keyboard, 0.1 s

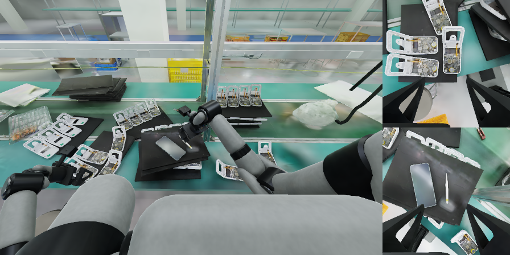R -7 501 444, -30 88 37, 77 0 63, 89. L -486 568 276, 14 85 51, 97 0 -25, 88. Base. Camera 702, 0 72 70, 100 0 0

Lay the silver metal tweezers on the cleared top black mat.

R> d4 s5
